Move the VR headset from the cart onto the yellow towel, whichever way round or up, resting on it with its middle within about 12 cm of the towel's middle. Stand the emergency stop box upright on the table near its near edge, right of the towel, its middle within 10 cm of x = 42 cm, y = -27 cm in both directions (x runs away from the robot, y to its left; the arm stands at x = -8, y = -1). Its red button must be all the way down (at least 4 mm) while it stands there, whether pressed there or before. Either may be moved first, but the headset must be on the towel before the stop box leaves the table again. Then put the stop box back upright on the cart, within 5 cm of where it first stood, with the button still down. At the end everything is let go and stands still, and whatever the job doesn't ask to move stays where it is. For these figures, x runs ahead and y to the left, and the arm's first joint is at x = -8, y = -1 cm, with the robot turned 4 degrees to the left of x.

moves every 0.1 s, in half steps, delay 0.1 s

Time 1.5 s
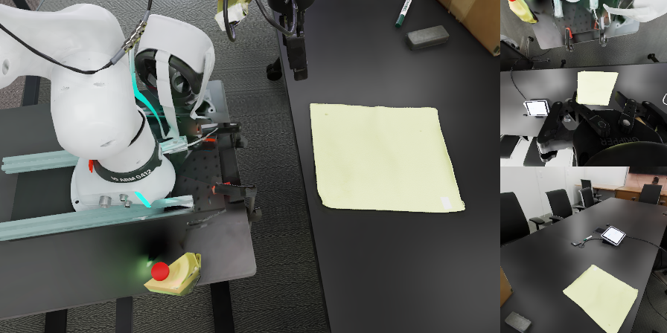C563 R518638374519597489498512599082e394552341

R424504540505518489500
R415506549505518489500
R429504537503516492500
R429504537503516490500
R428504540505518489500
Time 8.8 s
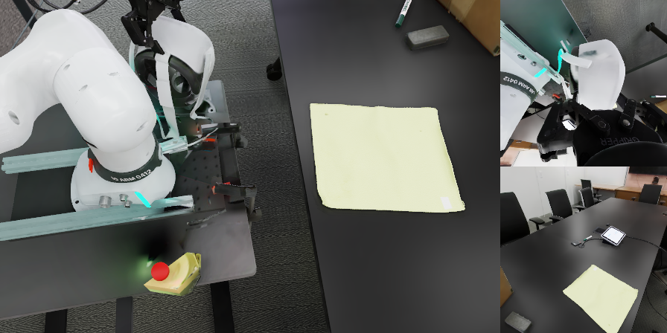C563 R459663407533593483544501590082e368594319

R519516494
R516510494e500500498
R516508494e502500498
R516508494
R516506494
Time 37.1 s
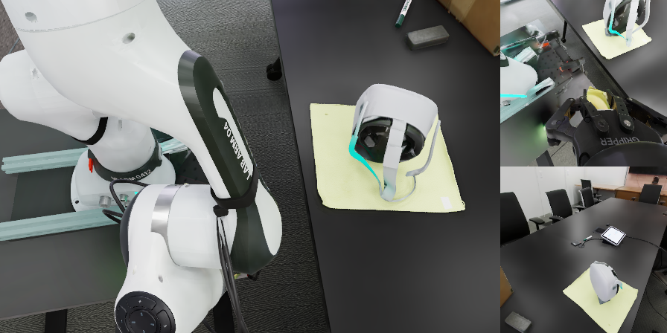C563 R495685308523583551591500459044e451537343

R612514511504448500490
R617518508504446498490
R619524504506446497490
R591522501506464497490
R592526497506466497490
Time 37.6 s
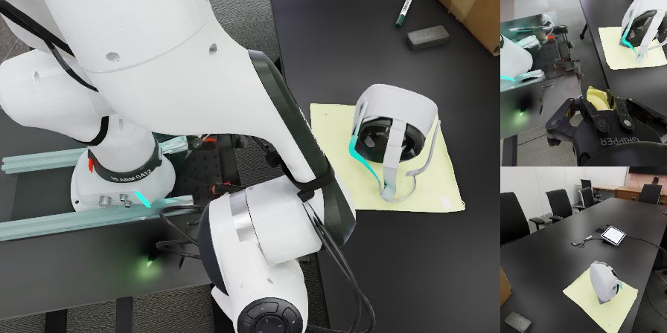C563 R511686310503584555600501493044e457540332

R594530494506462499490
R578524496506470499490
R590528497506466499490
R596534494506462499490
R582530494506468499490
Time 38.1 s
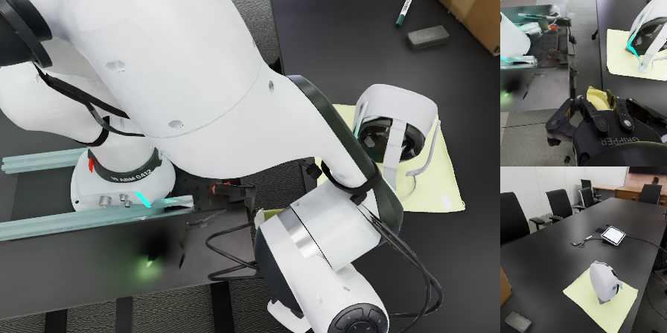C563 R523689309490583554599501516044e463545320

R592536493506466499490e569562431
R593542488506462499490e579572432
R581538488506468499490
R587546485506466499490
R588552479506462499490
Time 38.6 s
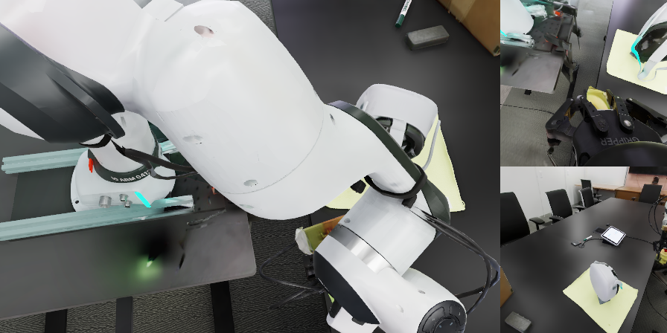C563 R535693308478583551593501538044e473553310

R580550478506466499490
R586554479506464499490
R590560477506460499490
R580554480506462499490
R583566483506462499490
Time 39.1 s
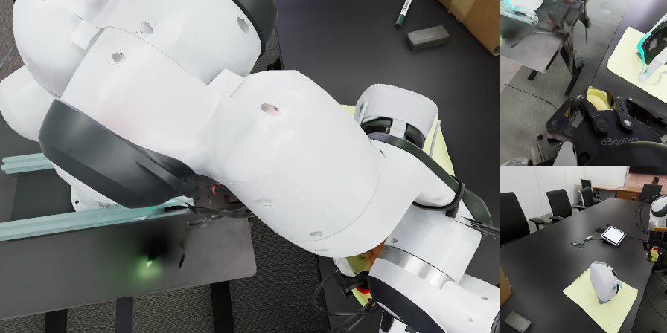C563 R547699303467583545582502557044e483564303

R581578484506462499490
R575582484506464499490
R561594490506472501490
R548598495506480501490
R536596498506484499490
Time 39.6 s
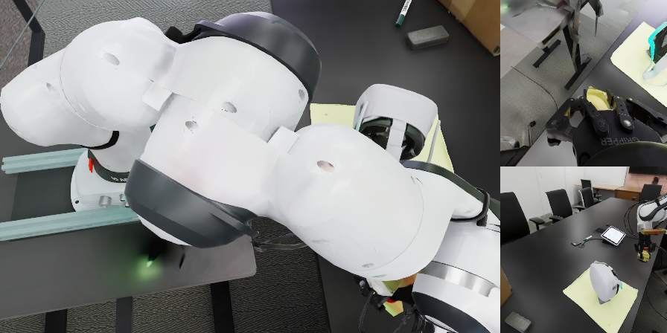C563 R558709299459583538570502571044e494578300

R526576501506488499490
R521566504506490499490
R519556506504492500490
R517552506504492498490e531542513
R515550509502492498490
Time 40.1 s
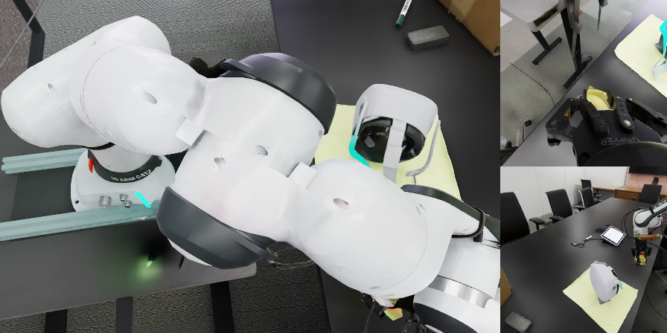C563 R560719298457582538568501573044e498588298

R515546511502494498490
R518544514504494498490
R520544514504496496490
R518546514504496496490
R518544514504496496490
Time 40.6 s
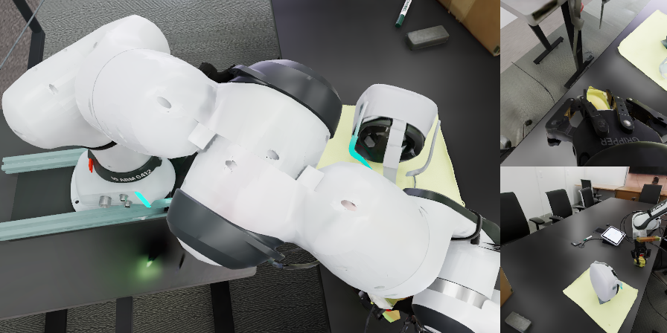C563 R560723298456582537567503574044e500591298

R518540514504496496490
R519536512504496496490
R519532512503496494490
R519528512503496494490
R518528514503494494490
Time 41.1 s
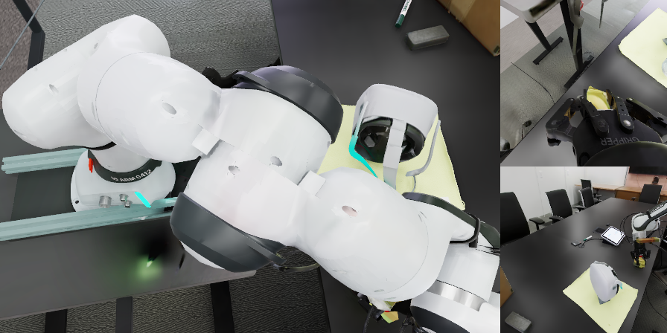C563 R560725298456581538567503574044e501593298

R518528514504496496490
R516524514
R511518513
R509510507
hold
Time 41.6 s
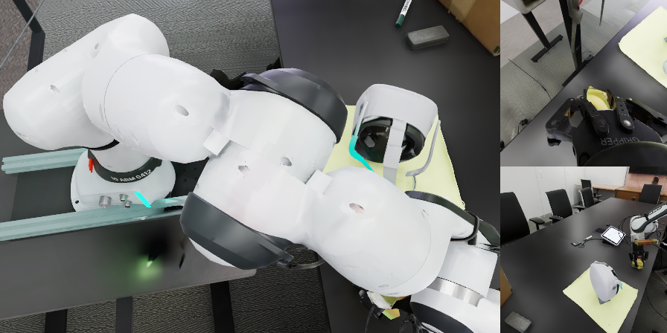C563 R561728300456582538566501575044e503595299

R500496496
R498494496
R496494498
R496494502
R496496502
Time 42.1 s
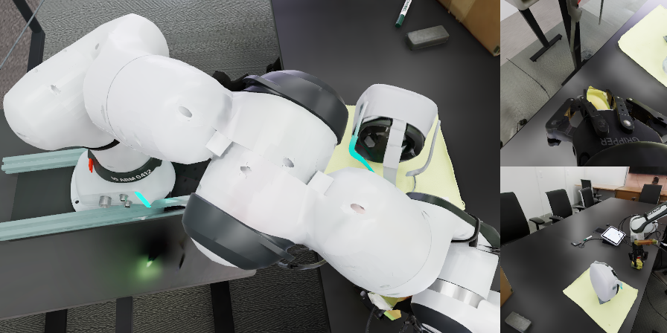C563 R562729299457582538566500575044e503596299

R496496502
R496496502
R496496502
R496496502
R496496502
R496496502
R496496502
R496496502
R496496502
R496496502
R496500502
R496504502
R498508500
R500510500
R500510500
R502512498
R502512498498500498522
R502512498498500498522
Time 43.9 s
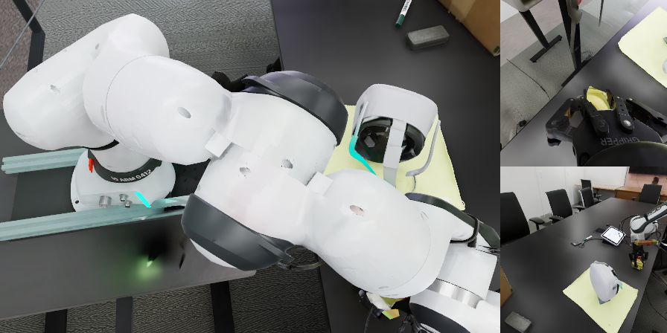C563 R561729300456581539566500575044e503596299

R502512498498500498522
R502512498498500498516
R504512498498500498507
R502512498
R504512498
